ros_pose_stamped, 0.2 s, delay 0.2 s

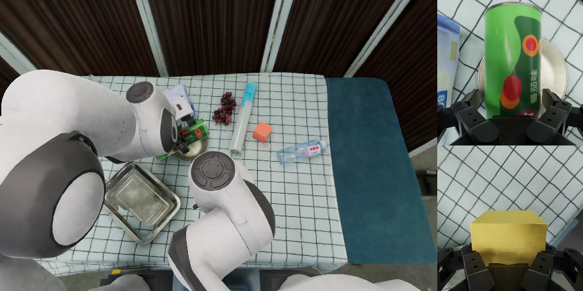R 240 -5 150, 0 0 -100, -83 -56 0, 60. L 500 124 37, 9 -15 -98, -87 -50 0, 85. Camera 116 -16 845, 41 1 -91, 0 -100 -1
right_pose: {position: {x: 0.2402, y: -0.0049, z: 0.1503}, orientation: {x: 0.884, y: -0.468, z: 0.001, w: 0.000}}
right_gripper: {position: 0.0605}
left_pose: {position: {x: 0.5004, y: 0.1239, z: 0.0366}, orientation: {x: 0.862, y: -0.499, z: 0.076, w: 0.045}}
left_gripper: {position: 0.0849}

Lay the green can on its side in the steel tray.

right_pose: {position: {x: 0.2403, y: -0.0050, z: 0.1502}, orientation: {x: 0.884, y: -0.468, z: 0.001, w: 0.000}}
right_gripper: {position: 0.0203}
left_pose: {position: {x: 0.4980, y: 0.1245, z: 0.0395}, orientation: {x: 0.862, y: -0.499, z: 0.074, w: 0.046}}
left_gripper: {position: 0.0281}
